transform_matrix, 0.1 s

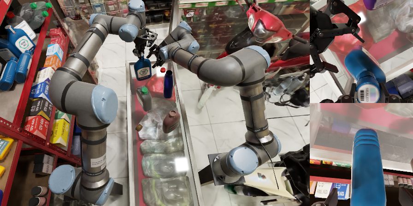R 671 -33 128, -25 73 -64, -95 -32 0, 88. L 655 15 225, 1 2 -100, -87 50 0, 38. Camera -113 -11 1025, 47 -3 -88, -9 -100 -2
right matrix: 0.206 -0.947 -0.248 0.671 -0.604 -0.322 0.729 -0.033 -0.770 0.000 -0.638 0.128; gripper: 0.088
left matrix: -0.497 -0.868 0.008 0.655 -0.868 0.497 0.018 0.015 -0.020 0.002 -1.000 0.225; gripper: 0.038

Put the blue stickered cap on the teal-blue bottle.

right matrix: 0.205 -0.946 -0.250 0.666 -0.605 -0.324 0.727 -0.021 -0.769 0.002 -0.639 0.119; gripper: 0.087
left matrix: -0.498 -0.867 0.008 0.655 -0.867 0.498 0.016 0.014 -0.018 0.001 -1.000 0.223; gripper: 0.000
